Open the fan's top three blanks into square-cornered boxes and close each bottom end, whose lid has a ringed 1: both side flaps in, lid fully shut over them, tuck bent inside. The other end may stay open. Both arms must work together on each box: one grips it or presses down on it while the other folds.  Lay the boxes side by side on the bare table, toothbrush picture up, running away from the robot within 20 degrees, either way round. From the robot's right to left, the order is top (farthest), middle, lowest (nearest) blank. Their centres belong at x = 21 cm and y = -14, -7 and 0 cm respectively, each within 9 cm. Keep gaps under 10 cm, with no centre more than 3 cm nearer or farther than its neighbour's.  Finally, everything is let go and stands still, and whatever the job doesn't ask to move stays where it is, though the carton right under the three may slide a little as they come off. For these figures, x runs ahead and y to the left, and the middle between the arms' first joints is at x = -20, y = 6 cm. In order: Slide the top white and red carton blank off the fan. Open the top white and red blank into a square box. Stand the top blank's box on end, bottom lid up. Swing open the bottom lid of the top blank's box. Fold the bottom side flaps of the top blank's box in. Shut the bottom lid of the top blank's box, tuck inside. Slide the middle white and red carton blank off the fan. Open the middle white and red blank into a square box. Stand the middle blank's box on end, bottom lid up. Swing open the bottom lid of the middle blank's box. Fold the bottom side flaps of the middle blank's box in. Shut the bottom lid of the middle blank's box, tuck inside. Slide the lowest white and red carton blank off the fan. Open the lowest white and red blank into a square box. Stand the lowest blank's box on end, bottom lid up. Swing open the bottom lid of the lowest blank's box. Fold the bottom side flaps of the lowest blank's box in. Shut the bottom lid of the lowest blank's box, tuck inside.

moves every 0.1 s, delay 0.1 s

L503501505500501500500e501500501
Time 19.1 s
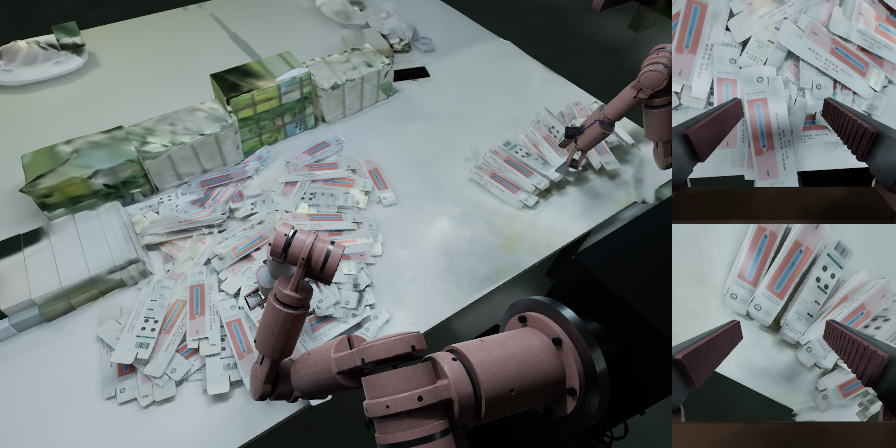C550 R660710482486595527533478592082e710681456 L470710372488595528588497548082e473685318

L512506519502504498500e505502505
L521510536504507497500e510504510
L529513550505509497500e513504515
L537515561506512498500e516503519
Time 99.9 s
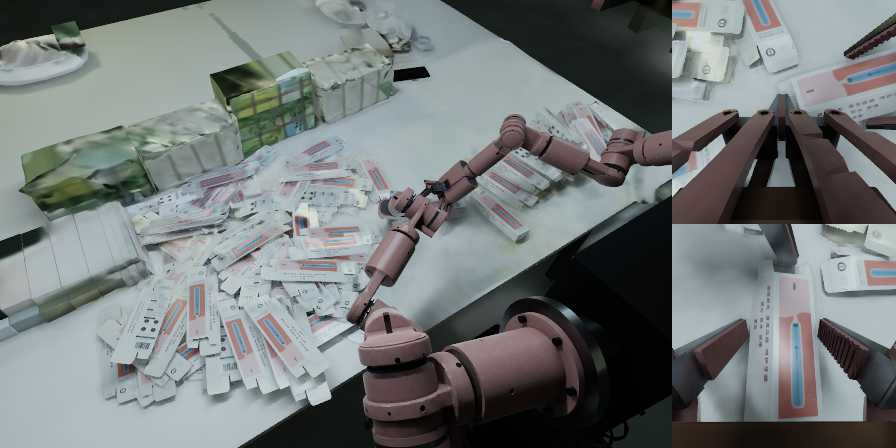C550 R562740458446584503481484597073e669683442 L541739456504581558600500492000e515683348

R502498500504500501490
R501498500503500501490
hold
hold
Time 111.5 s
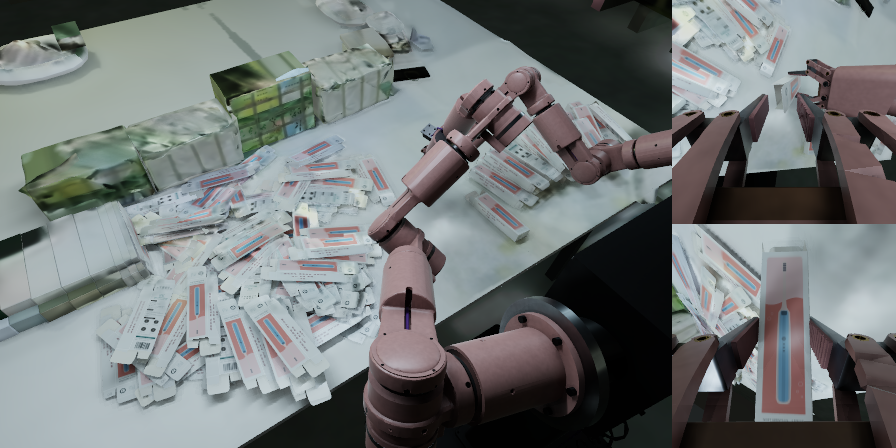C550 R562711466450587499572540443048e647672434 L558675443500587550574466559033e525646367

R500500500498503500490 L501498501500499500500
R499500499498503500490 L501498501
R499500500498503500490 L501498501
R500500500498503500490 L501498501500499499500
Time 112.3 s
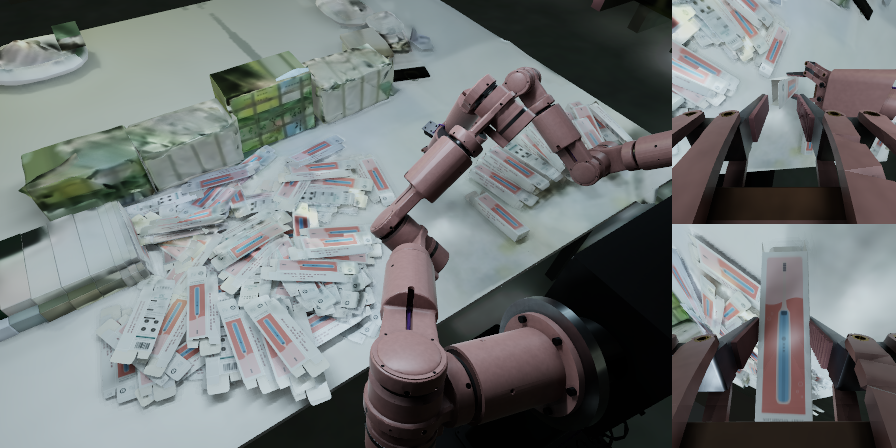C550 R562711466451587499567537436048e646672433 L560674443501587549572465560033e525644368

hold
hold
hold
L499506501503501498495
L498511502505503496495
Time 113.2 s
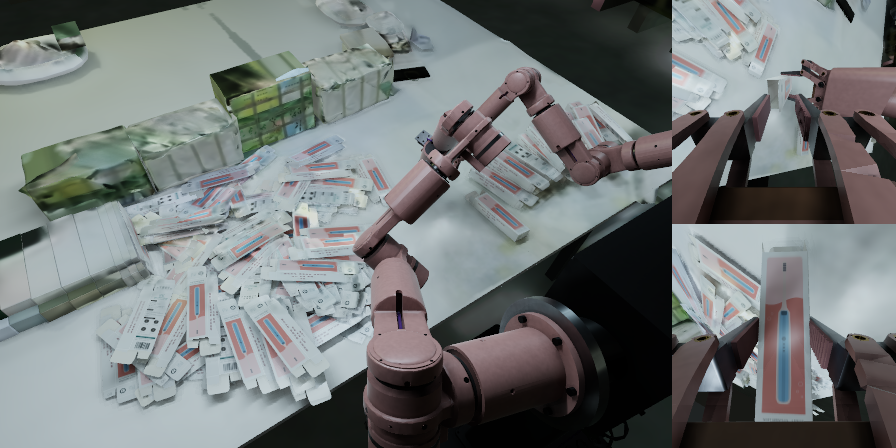C550 R562711466451587498567537436048e646672433 L558679444511581557571454553029e517658364

L501512506508504493491
L499514505508504493495
L499510504504502496493
L501507502500501499493
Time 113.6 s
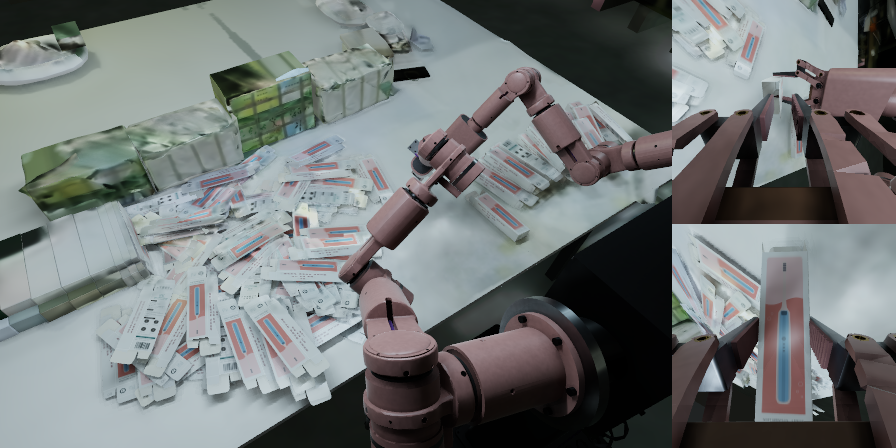C550 R562711466451587498567537436048e646672433 L558684447520574565569443544019e512667359

L501502501500500500482
L500500500500500500486
hold
hold
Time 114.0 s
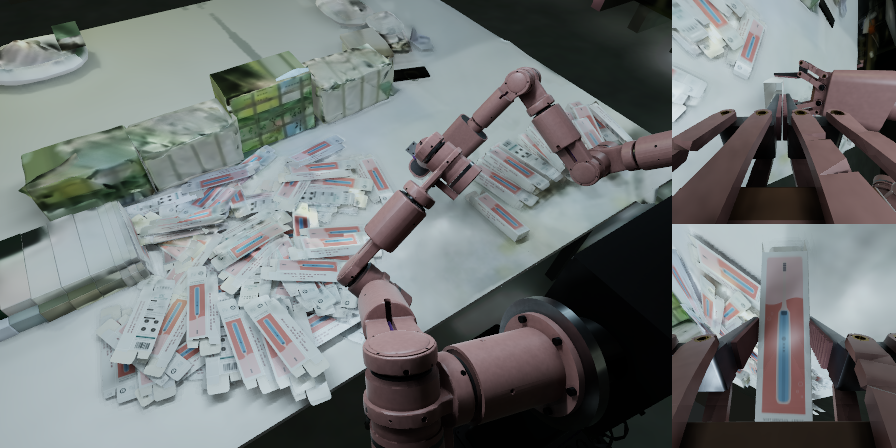C550 R562711466451587498567537435048e646671433 L558684448520573565568442544001e510670358

L502500500506504496500
L502499501511506490500
L500502501512507489500
L500504501512506489500
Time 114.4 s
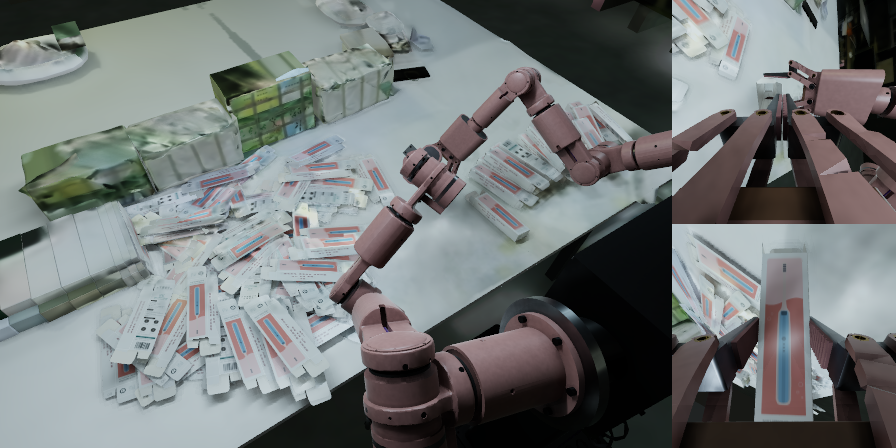C550 R562711466451587498567537435048e646671433 L560682448534560572563429530001e506678350

L499505500512506489500
L500504500512507488500
L500505501511506489500
L500505502512506489500
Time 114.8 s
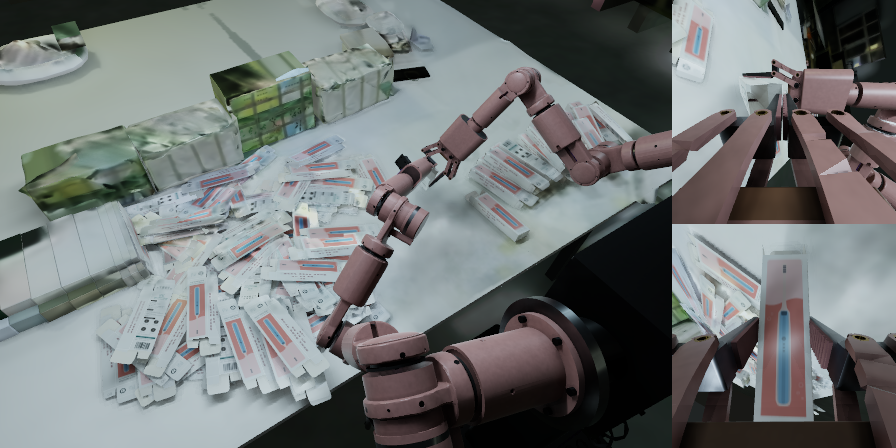C550 R561711466451587498567537436048e646671433 L561682449552534578550413505002e498690335

L500504502512506488500
L501504503512506488500
L501504503512506488500
L503503501511507489500
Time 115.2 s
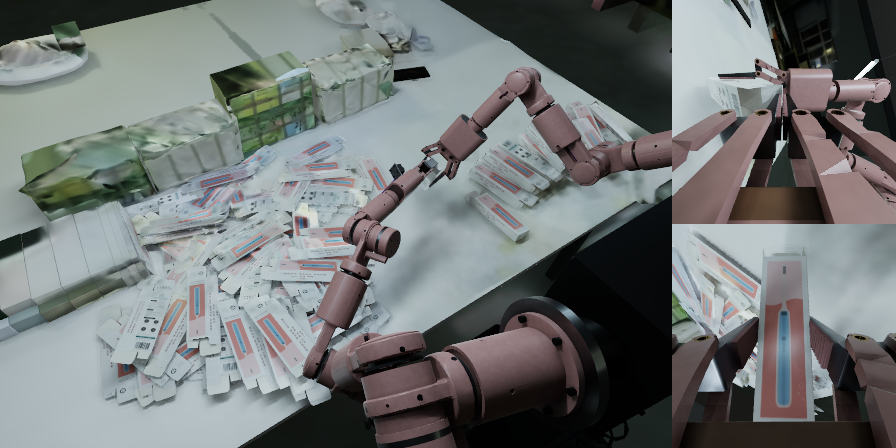C550 R562711466451587498568537436048e646671433 L562682450563511577534407484002e492692328

L499503502506503493500
L495510504502502496500
L501502502506503494500
L500498503510504490500e550523499
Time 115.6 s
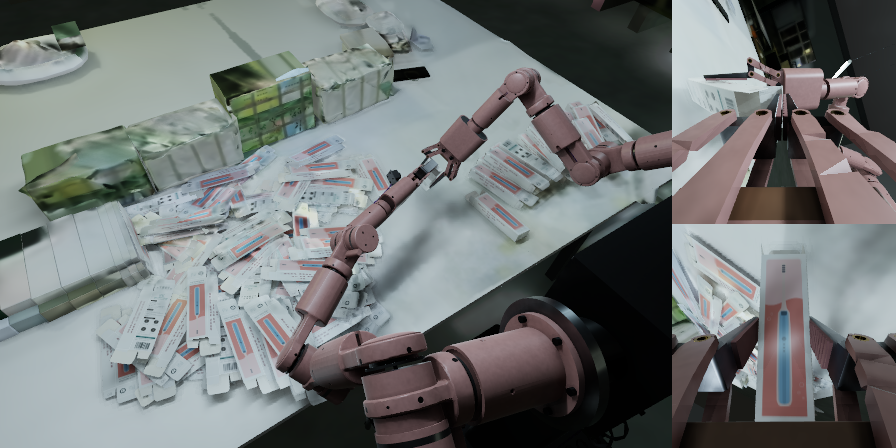C550 R562712466451587498568536436048e646672433 L562684451568498573526407473002e486690328

L498496503506502492514
L496494501500499496508
L496500495496499502510
L494500494494497504500e472492492
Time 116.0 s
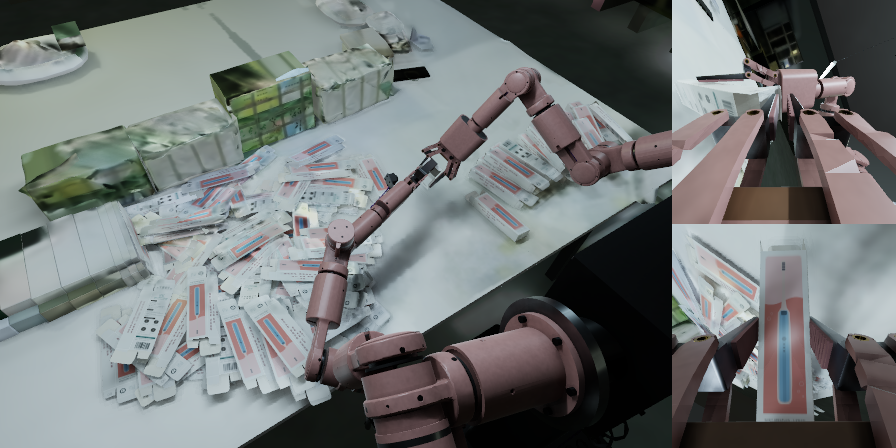C550 R562712466451587498567536435048e646672433 L560684451568494573522407472011e489691327

L494501494495497505500e467487495
L495501494495498505500
L496503495496499504500
L498500496497499504514e493497497
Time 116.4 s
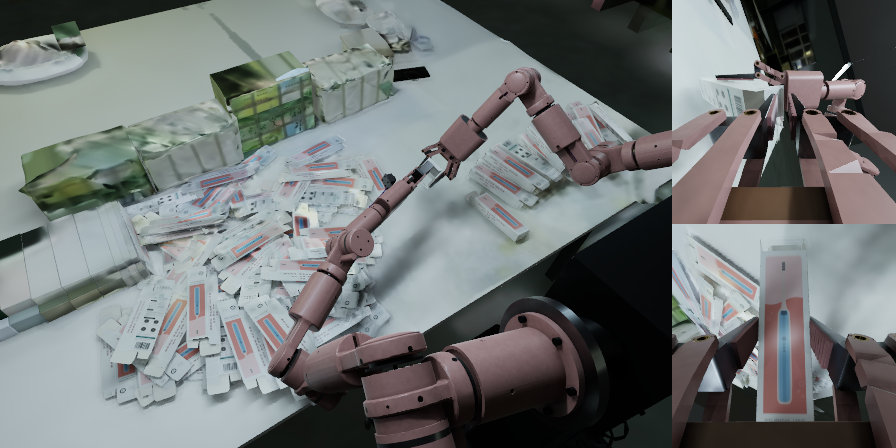C550 R562712466451587498567536435048e646672433 L559684449566503575529407478013e481688325

L496500496495497505514e510512492
L497499496495497505508
L498498496495498503500
L497497497496498503500
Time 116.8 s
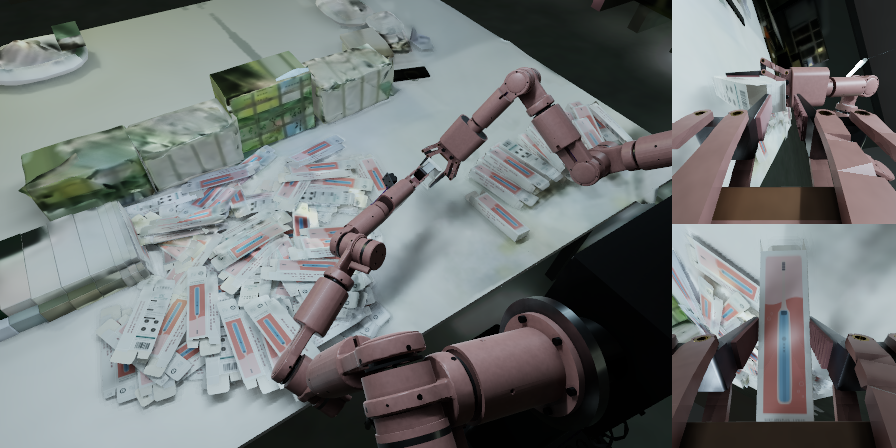C550 R562712466451587498567536435048e646672433 L558685447563513576537408486026e483690324

L498498498497498502500
L499499498496498502511
L499499498495498503511
L499498498496498503507
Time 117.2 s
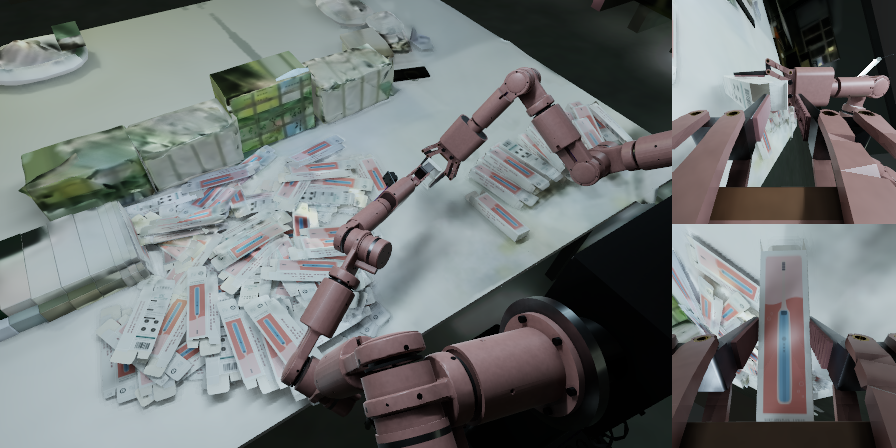C550 R562712466451587498567536435048e646672433 L557685445560522577542409493035e486692324

L499498498496498502500
L499498498496498502500
L499497498497498503500
L500498499497498502500
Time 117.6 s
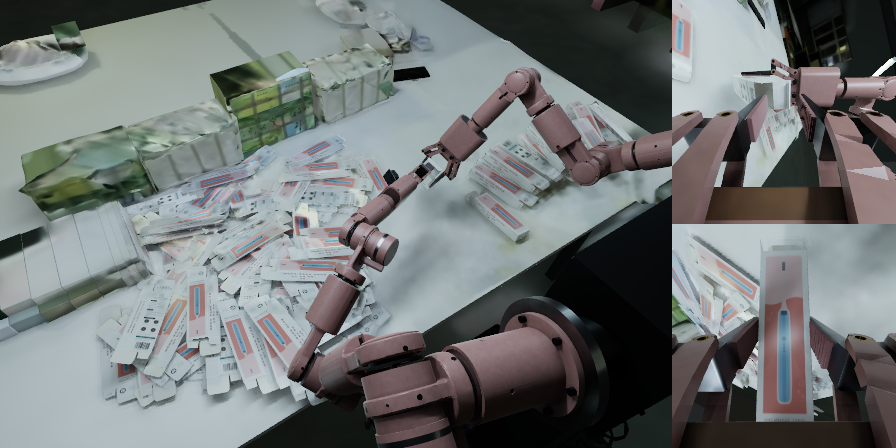C550 R562712466451587498567536435048e646672433 L556684445556528578547411499035e489692327

L499498499496498502511
L499499498494497504511
L499498499494497505507
L500498498494497505500
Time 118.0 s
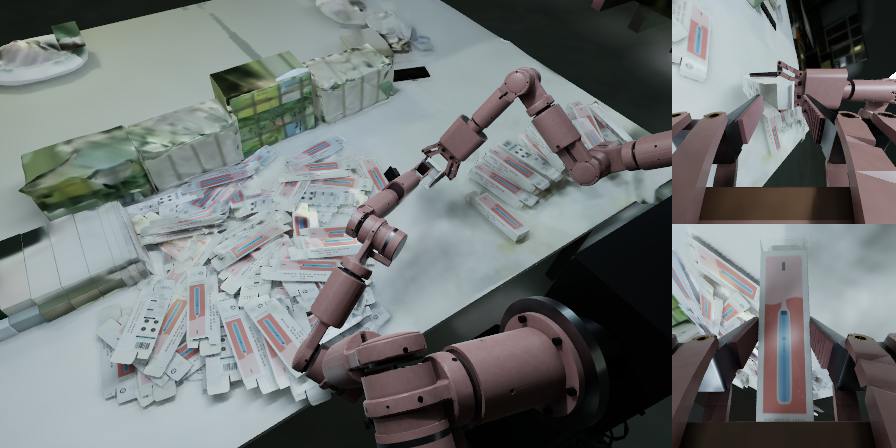C550 R562712466451587498567536435048e646672433 L555684444550540577553416509045e491689332

L500497499496498503500
L500498499493496506509
L499499499488493510509
L501497500487494511514
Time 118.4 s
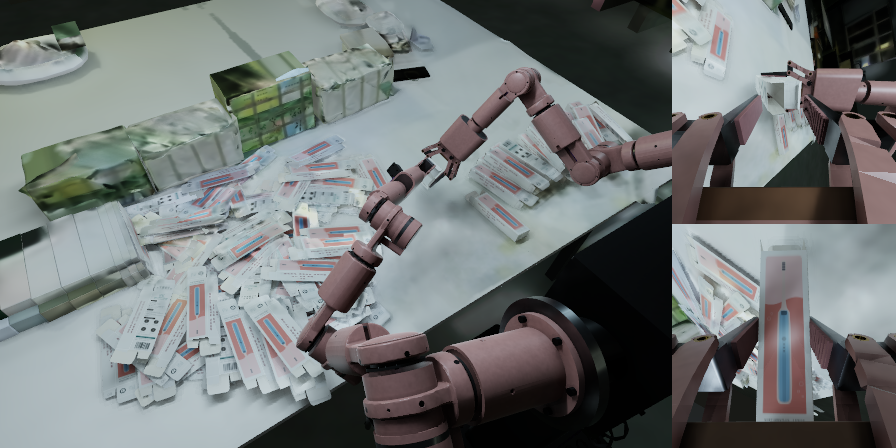C550 R562712466451587498567536435048e646672433 L555684443540553575560423523053e493684340

L500498501488494512510
L500496501502510522506e499473522
L501497500513528532500e479479507
L499499501515531535500
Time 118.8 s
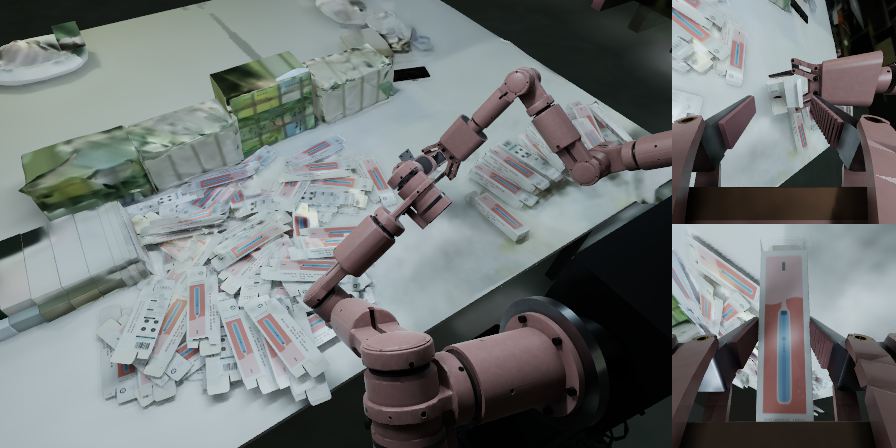C550 R562712466451587498567536435048e646672433 L556684443531564570585448509061e493671351

L498499501515531534500
L498499500515531534500
L498500500515531535500e486483502
L499500500515531535500e492488501
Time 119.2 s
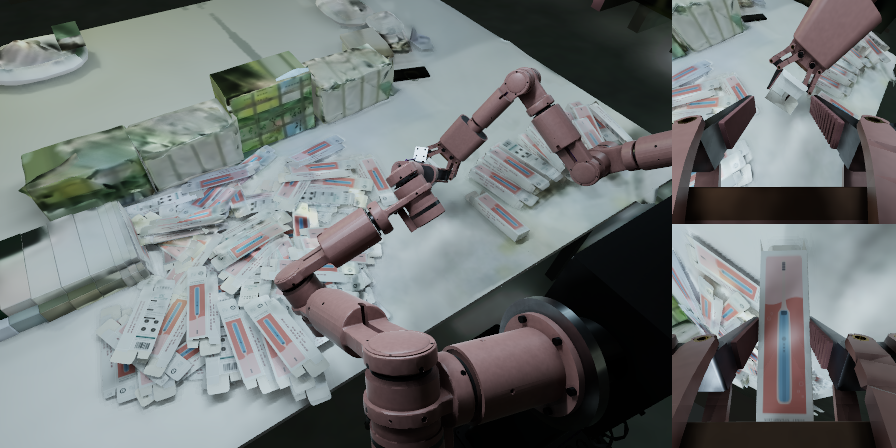C550 R562712466451587498567536435048e646672433 L555684443530564570590505456061e483661352

L500500500515531534500
L499500501508516518500
L497500501e501502500
Le503505499
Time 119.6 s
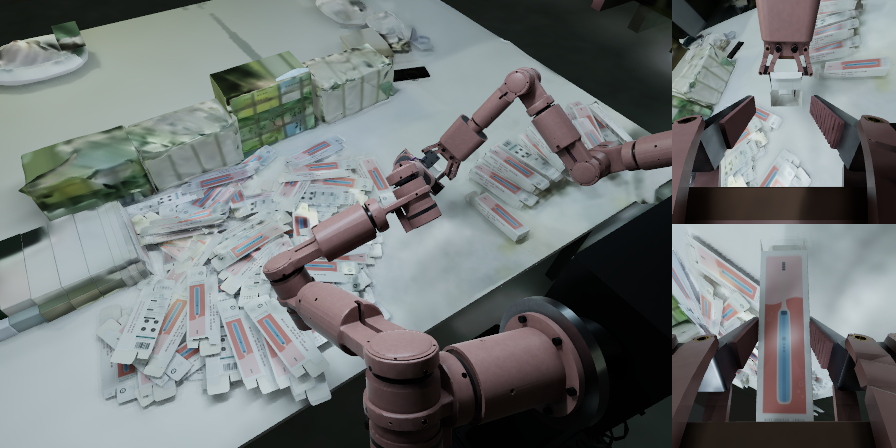C550 R562712466451587498567536435048e646672433 L555684443530564571569537437061e480657353

hold
hold
hold
L502505503499500501500
L503510506498499502500
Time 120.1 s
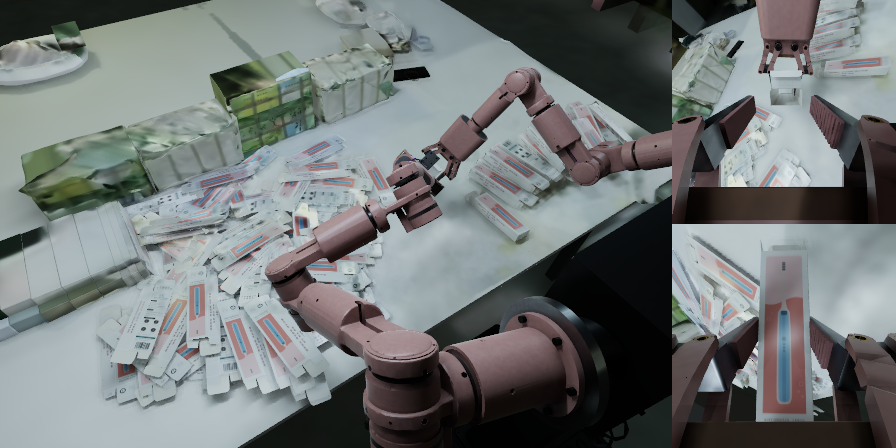C550 R562712466451587498567536435048e646672433 L555685444530565570569536437061e482659353

L503510507498498502500e521514505
L504510507498499502500e524518504
L506511506498499502500
L505508505
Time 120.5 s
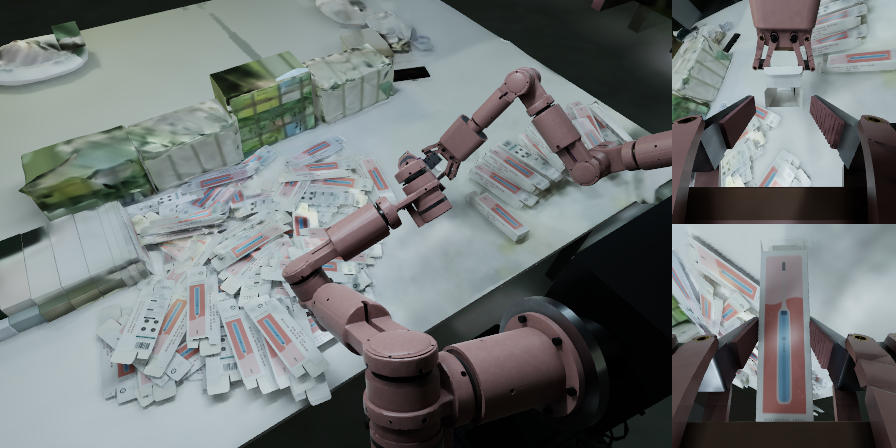C550 R562712466451587498567536435048e646672433 L556689447526568569569537438061e489662356

L503508506497498503500
L502510508494497505500e528501511
L503504506497499503500e525507506
L502498500499499499483
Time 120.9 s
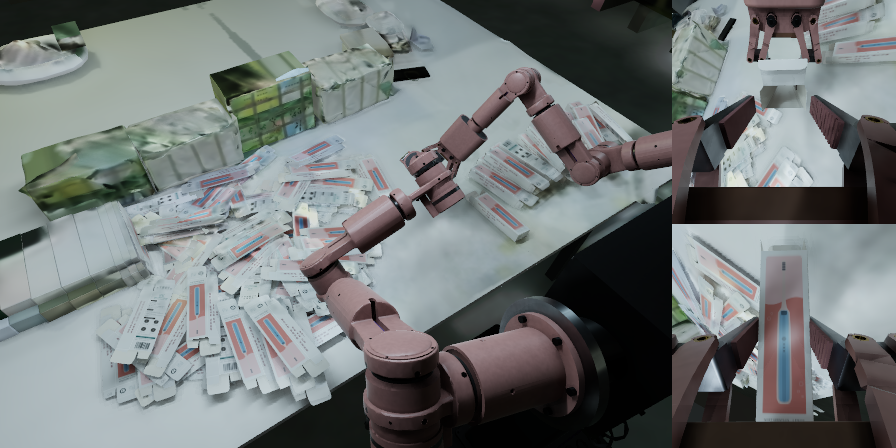C550 R562712466451587498567536435048e646672433 L558693450521572566568538437061e495662358

L500497496499500500483
L499496497500500500472
L499497498500500500482e506508498
L499499499498499502475e513504502
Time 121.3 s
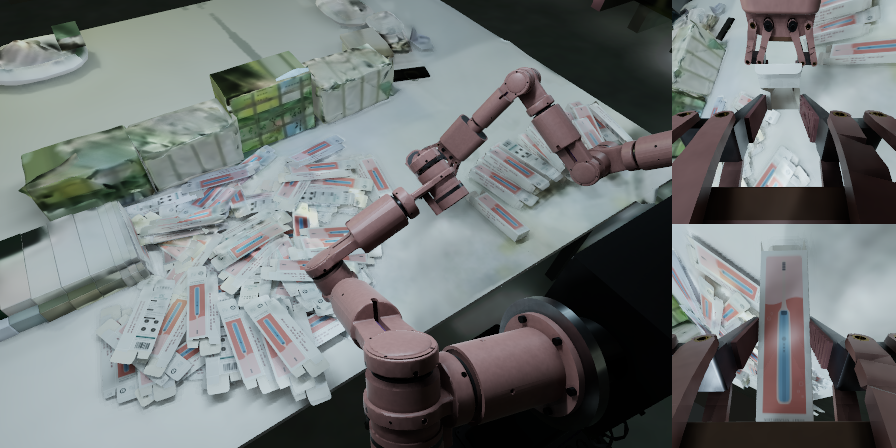C550 R562711466451587498567537435048e646672433 L557691448520573565568538437028e498662359

L500501499496497503484
L500502501495497504489
L501504503494497505500
L502504504497498503500
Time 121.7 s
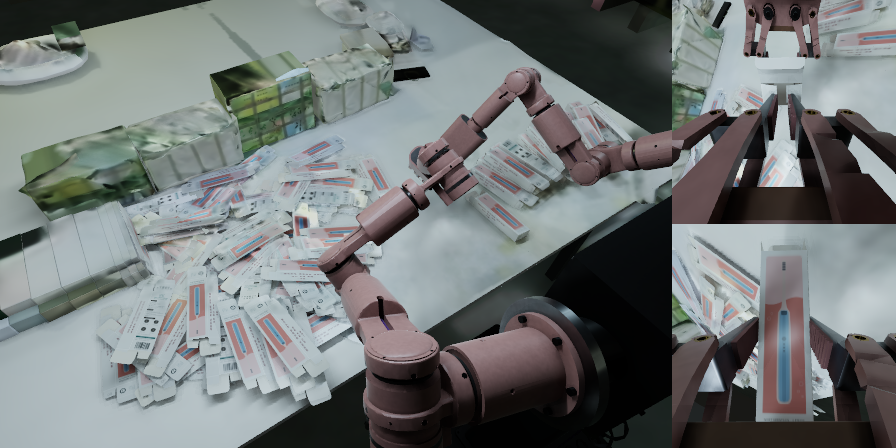C550 R562711466451587498567537435048e646672433 L556693449512579560569537437011e503661361

L502505505e510505500
L501504503e509508498
L502503501
L500497497
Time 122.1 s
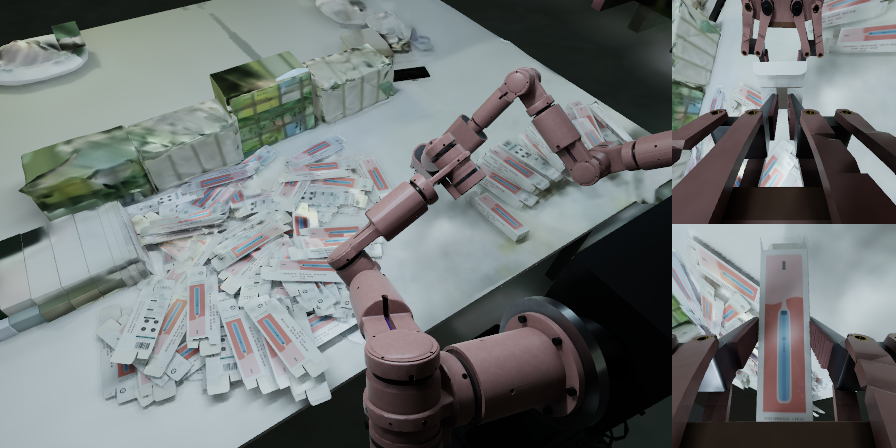C550 R562712466451587499567536435048e646672433 L557694450512579560568537437011e507661362

L499491493
L499489492501501499500
L499488493
L499489494
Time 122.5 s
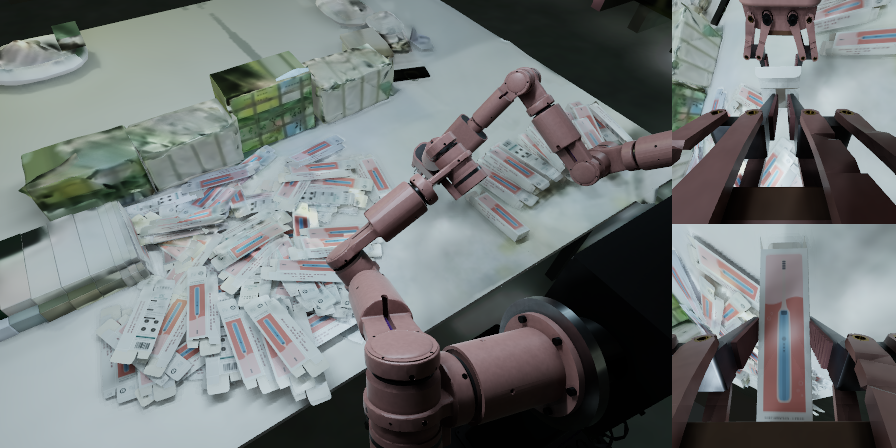C550 R562711466451587498567537435048e646671433 L557690447513579560568537437011e507660362

L500490494499499500500
L501488495499499501500e510494504
L502487495498499502500e512493505
L503487494
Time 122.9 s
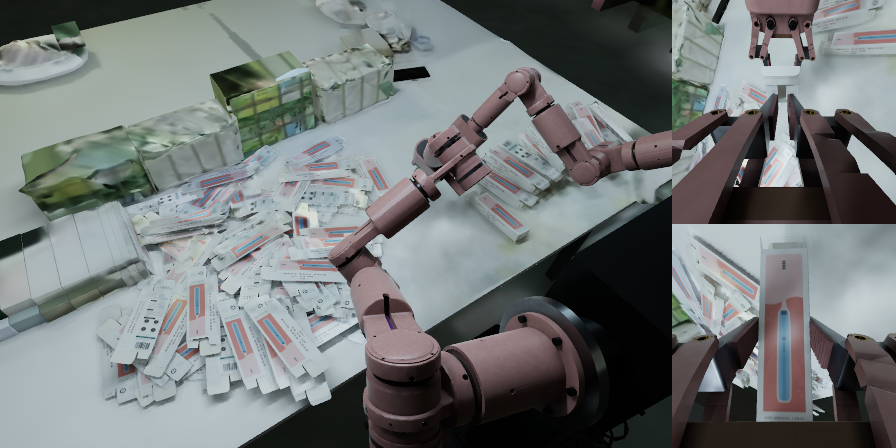C550 R562711466451587498567537435048e646671433 L557685444511580559568537437011e509657364

L502488496499499501500
L505492501498499502500
L509492505498499502500
L510491507498499502500
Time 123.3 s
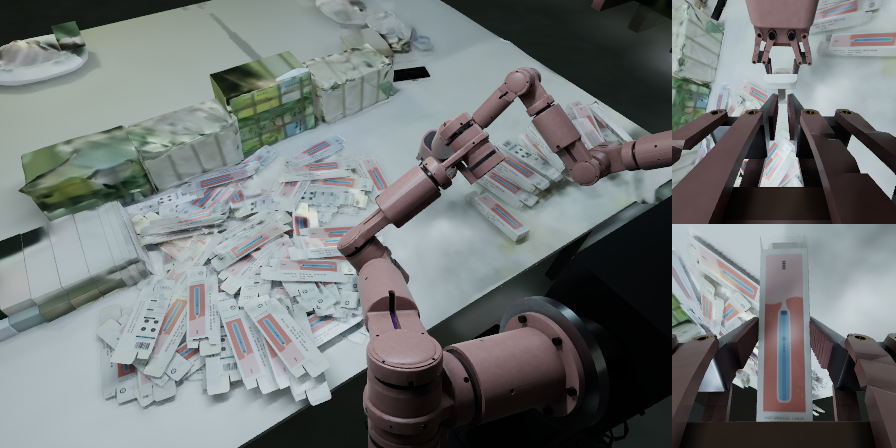C550 R562711466451587498567537435048e646671433 L559681444508582557568537437011e513653365

L510492507e521488504
L510492506499499501500e521489503
L511493505498498502500
L507494504
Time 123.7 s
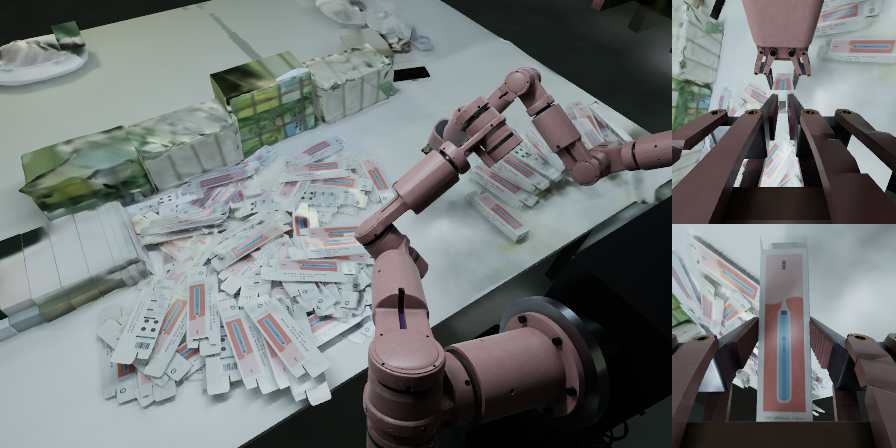C550 R562711466451587498567537435048e646671433 L564678447504584555568537437011e520647367

L506499506
L507503509499500500500
L507504510
L507503510499500501500
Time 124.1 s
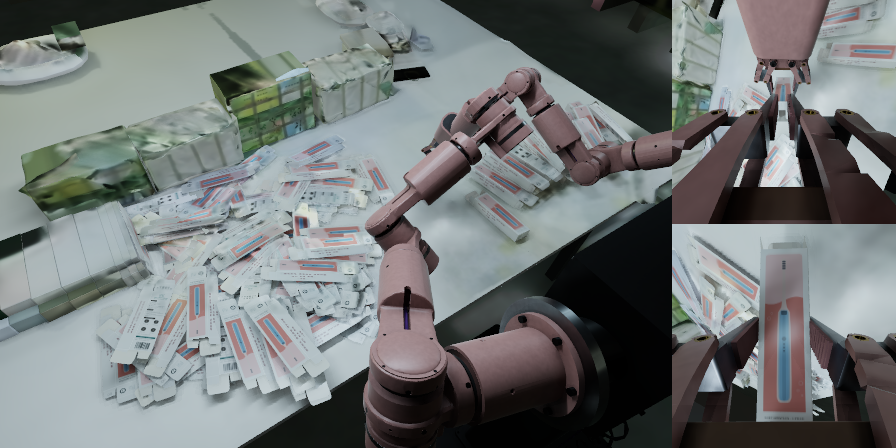C550 R562711466451587498567537435048e646671433 L566679451504584554568537437011e525643368

L506503508
L505505507
L503509508
L502511508
